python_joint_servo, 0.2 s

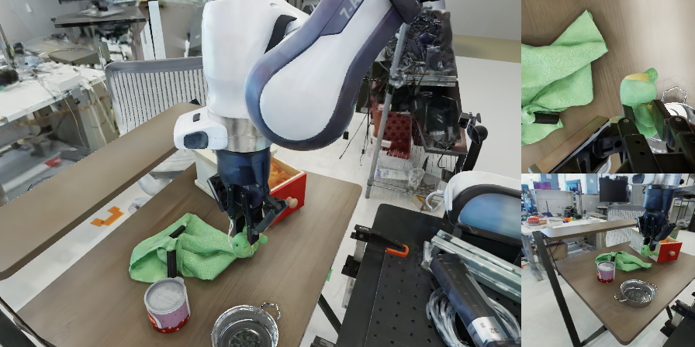R joints -6 15 14 -135 -6 149 -66, 506 74 131, -1 1 -100, -98 20 1, 24. Camera 290 433 528, 39 -73 -56, -88 -47 0
arm.servo_j([-0.110, 0.263, 0.238, -2.350, -0.109, 2.602, -1.148])
arm.gripper.move(0.024)

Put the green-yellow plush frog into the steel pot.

arm.servo_j([-0.032, 0.239, 0.250, -2.414, -0.144, 2.650, -0.991])
arm.gripper.move(0.000)
